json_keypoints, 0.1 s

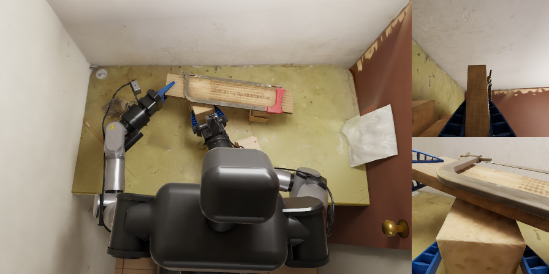R 438 59 133, 90 39 -22, 40 -92 1, 79. L 509 180 193, 77 -64 -4, 0 -7 100, 21. Camera -27 28 1275, 30 1 -96, 4 -100 0
{"right": {"points": [331.0, 12.7, 158.5, 418.6, 105.0, 132.3, 458.3, 13.9, 132.9]}, "left": {"points": [416.8, 256.8, 197.5, 508.7, 178.4, 213.2, 508.9, 181.1, 172.3]}}

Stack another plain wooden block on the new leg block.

{"right": {"points": [334.6, 15.7, 157.9, 430.6, 89.0, 131.8, 453.9, 34.8, 132.1]}, "left": {"points": [416.7, 256.4, 197.3, 508.6, 178.8, 202.5, 508.7, 180.2, 182.5]}}
